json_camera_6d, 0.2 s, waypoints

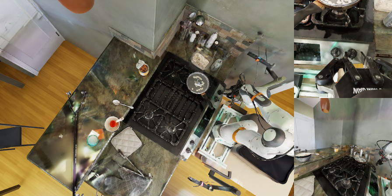R 682 -53 1507, -47 -6 88, 47 -86 19, 40. Camera 1540, 0 -22 -97
{"arm": {"position": [0.682, -0.053, 1.507], "rotation": [-0.747, -0.507, -0.430, 0.472, -0.860, 0.194], "gripper": 0.040}}

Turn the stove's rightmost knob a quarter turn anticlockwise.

{"arm": {"position": [0.702, -0.045, 1.538], "rotation": [-0.727, -0.559, -0.399, 0.532, -0.826, 0.189], "gripper": 0.040}}
